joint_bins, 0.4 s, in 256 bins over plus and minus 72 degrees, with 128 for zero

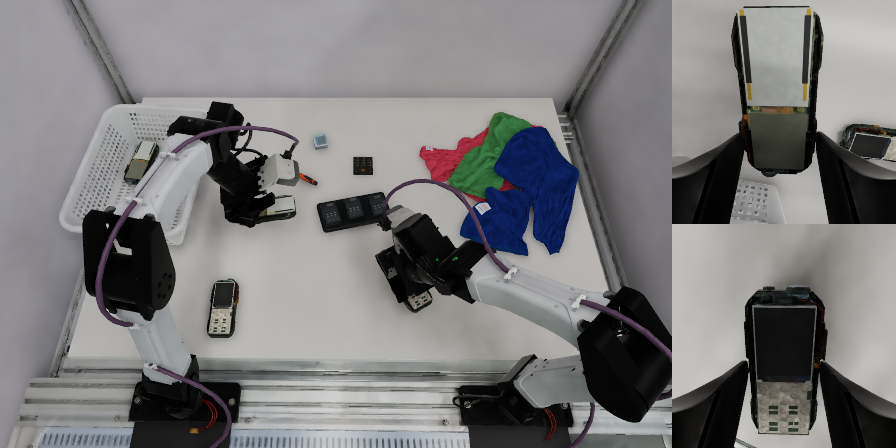R joints 42 77 44 -25 6 9, 228 -112 64, 45 27 -85, 53 -85 1, 56. L joints -12 106 90 -67 22 67, 352 200 128, 6 -41 -91, -99 -16 1, 55. Camera -171 11 964, 50 2 -86, 1 -100 -1

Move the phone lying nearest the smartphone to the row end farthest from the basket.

111 93 104 124 136 143 120 126 130 123 134 129 131 120
